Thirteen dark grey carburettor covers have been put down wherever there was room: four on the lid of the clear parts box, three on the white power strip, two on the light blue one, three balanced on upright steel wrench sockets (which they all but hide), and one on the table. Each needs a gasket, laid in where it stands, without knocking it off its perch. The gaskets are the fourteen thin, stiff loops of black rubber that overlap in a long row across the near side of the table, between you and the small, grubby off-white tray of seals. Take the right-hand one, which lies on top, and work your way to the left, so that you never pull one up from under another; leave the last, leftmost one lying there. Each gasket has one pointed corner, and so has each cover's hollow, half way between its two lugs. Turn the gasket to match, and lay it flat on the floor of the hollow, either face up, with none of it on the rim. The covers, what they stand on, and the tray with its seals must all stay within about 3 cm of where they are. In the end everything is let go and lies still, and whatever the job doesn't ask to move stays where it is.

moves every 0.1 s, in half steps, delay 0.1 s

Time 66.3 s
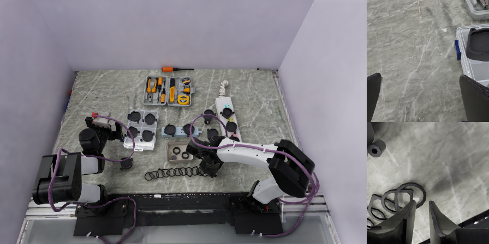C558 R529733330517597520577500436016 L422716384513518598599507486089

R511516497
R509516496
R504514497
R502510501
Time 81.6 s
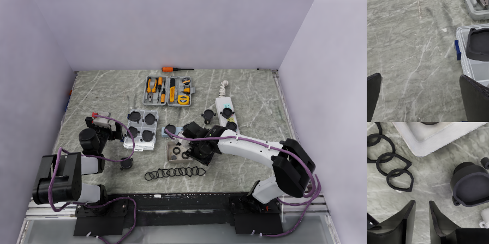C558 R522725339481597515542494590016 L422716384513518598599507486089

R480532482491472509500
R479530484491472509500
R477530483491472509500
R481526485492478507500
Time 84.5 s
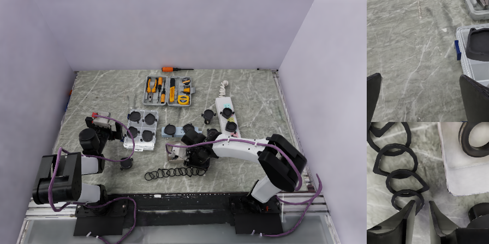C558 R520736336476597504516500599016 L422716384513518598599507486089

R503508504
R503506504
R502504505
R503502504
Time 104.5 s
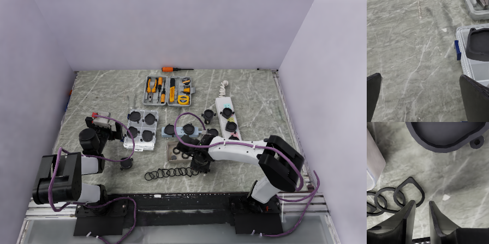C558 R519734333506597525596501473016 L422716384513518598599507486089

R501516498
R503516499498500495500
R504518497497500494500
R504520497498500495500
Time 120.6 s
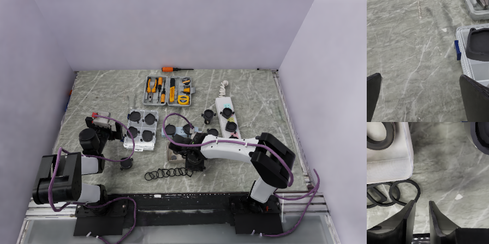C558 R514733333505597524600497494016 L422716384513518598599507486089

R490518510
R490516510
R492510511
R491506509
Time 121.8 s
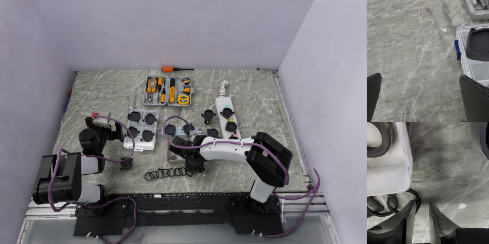C558 R514736333504597524600497493016 L422716384513518598599507486089

R495504509
R494502506
R495502504501498503484
R495502504501498503484
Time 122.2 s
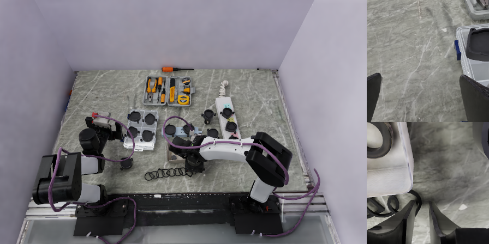C558 R513737333503597525600498494010 L422716384513518598599507486089

R498502504502498501490
R498502504
R498502504
R498502504
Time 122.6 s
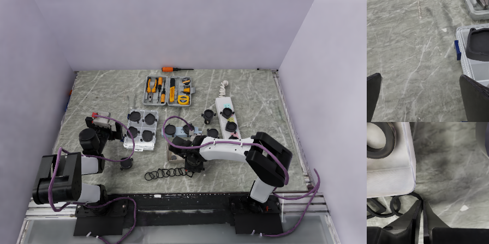C558 R513737333503597525600498495003 L422716384513518598599507486089

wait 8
R499488502
R499474502
R502458505501512498498
R506440510501524494498
R515422522500538491498
R525414534500550487498
R547422544501556482498
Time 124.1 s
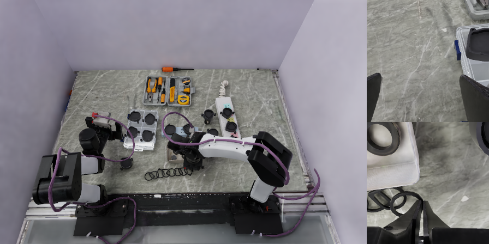C558 R512730336506597524599498484003 L422716384513518598599507486089

R560430544498558478498
R569444544495558475498
R571450545494558474498
R569454549493558476498
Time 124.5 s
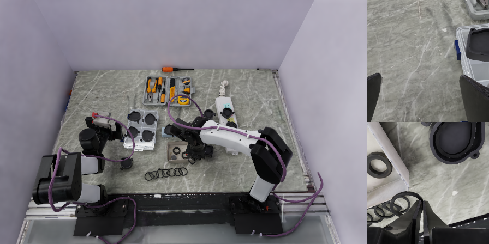C558 R518722344518597519591492458003 L422716384513518598599507486089

R569454549492556477498
R572456548490556476498
R570458547489554478498
R571464545487554477498
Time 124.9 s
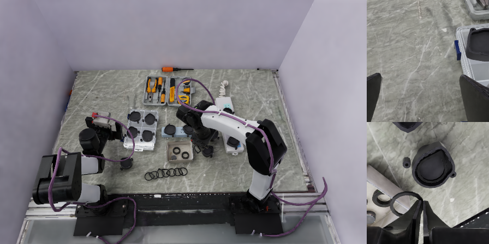C558 R525719354528596509575484436003 L422716384513518598599507486089

R570466543487554477498
R554470522490540481498
R550472518489536483498
R545472513490532485498
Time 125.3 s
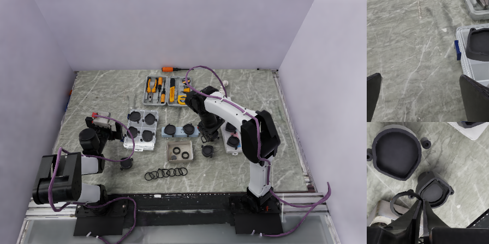C558 R532718362534594498559477422003 L422716384513518598599507486089

R544470519490532485498
R539474512491528488498
R535478503491524488498
R529480497490520490498
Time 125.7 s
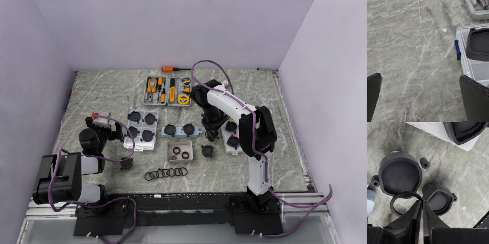C558 R536718367536593492548474416003 L422716384513518598599507486089

R526480498491520491498
R525482500490520493498
R523482499490520493498
R522480498490520493498
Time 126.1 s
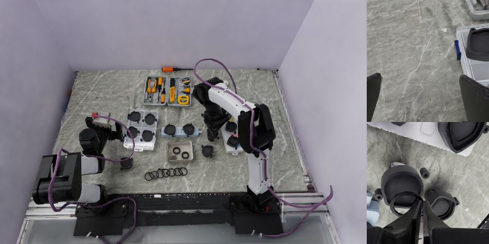C558 R538719369537592487542471414003 L422716384513518598599507486089

R520482497490520493498
R516480491491516495498
R514476487493512496498
R509474484493508496498
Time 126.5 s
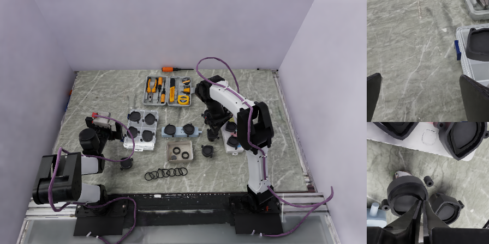C558 R540720371538591485537470412003 L422716384513518598599507486089

R507474483493508496498
R507474483493508496498
R507474483493506496498
R507478483493506496498
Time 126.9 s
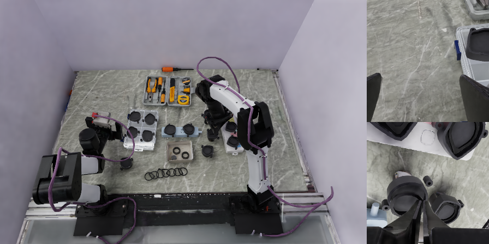C558 R540718371538591484535470411003 L422716384513518598599507486089

R510484482493504496498
R508490486495502497498
R505494491
R504496497
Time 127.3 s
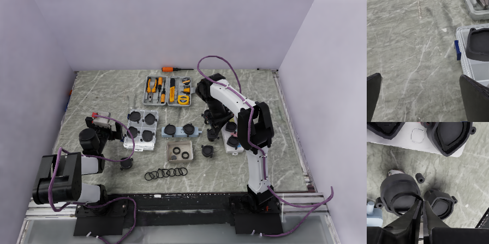C558 R541717369539590480533466412003 L422716384513518598599507486089

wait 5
R496504503502500501498
R494510503502502501498
R491514504504504500498
R490516506504506500498
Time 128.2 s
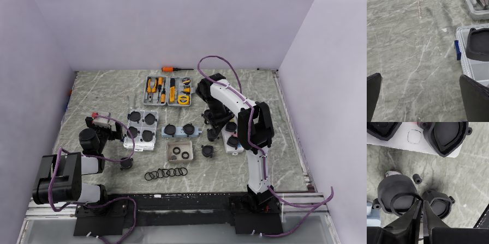C558 R541717369539590480532466412003 L422716384513518598599507486089

R491520504
R492522502
R494522499
R495522497
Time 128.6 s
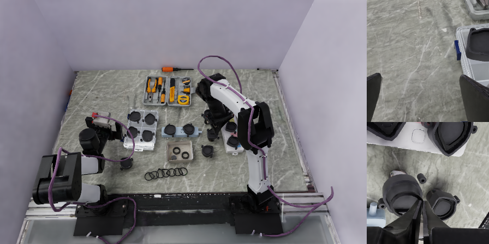C558 R540717370538591481531469410003 L422716384513518598599507486089

R496520495
R496518495
R496516495
R496516495
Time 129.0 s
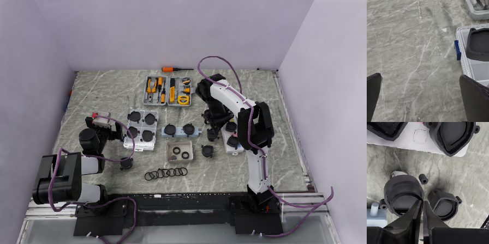C558 R540718370538591482531469410003 L422716384513518598599507486089

R497514496
R498512499
R498508499
R498506499
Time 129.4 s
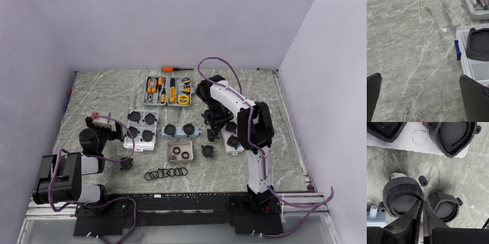C558 R540719370538591481530469410003 L422716384513518598599507486089

R498504499
hold
hold
hold
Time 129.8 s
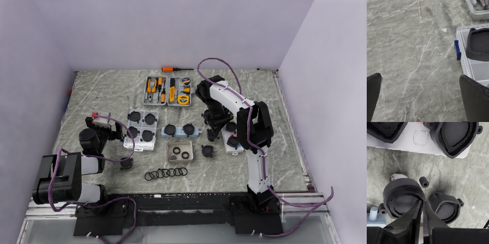C558 R540720370538590481530468410003 L422716384513518598599507486089

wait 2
R499504497
R499510497500498500498
R501510498
R501510498
R499504502
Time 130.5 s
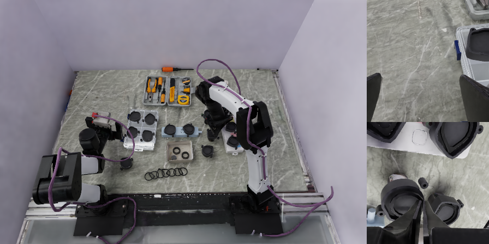C558 R540721369539590480530468410003 L422716384513518598599507486089

hold
R500502504
R499502506
R499502506
R499500506
